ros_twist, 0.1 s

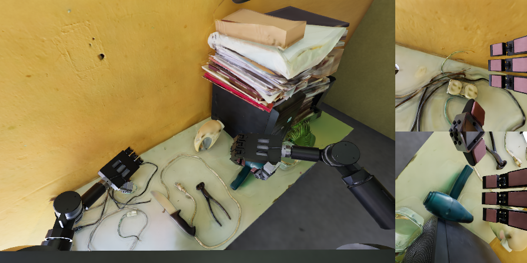R 542 -217 189, -44 60 -67, 89 38 -25, 47, tips -24 92 160, -29 137 165, -33 161 143, -31 181 117. L 570 347 75, 15 -50 -85, -96 -29 0, 65, tips -24 -97 159, -19 -162 174, -25 -186 150, -23 -205 123. Base. Camera 110 -1 901, 67 0 -75, 0 -100 0

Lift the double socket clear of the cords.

right_twist: {linear: {x: 0.000, y: 0.000, z: 0.000}, angular: {x: 0.00, y: 0.00, z: 0.00}}
right_gripper: {position: 0.046}
right_thumb: {thumb_x: 0.000, thumb_y: 0.000, thumb_z: 0.000}
right_index: {index_x: 0.000, index_y: 0.000, index_z: 0.000}
right_middle: {middle_x: 0.000, middle_y: 0.000, middle_z: 0.000}
right_ring: {ring_x: 0.000, ring_y: 0.000, ring_z: 0.000}
left_twist: {linear: {x: 0.024, y: -0.046, z: -0.022}, angular: {x: -0.17, y: 0.01, z: 0.22}}
left_gripper: {position: 0.065}
left_thumb: {thumb_x: 0.000, thumb_y: 0.000, thumb_z: 0.000}
left_index: {index_x: 0.000, index_y: 0.000, index_z: 0.000}
left_middle: {middle_x: 0.000, middle_y: 0.000, middle_z: 0.000}
left_ring: {ring_x: 0.000, ring_y: 0.000, ring_z: 0.000}
cmd_vel: {linear: {x: 0.000, y: 0.000}, angular: {z: 0.00}}
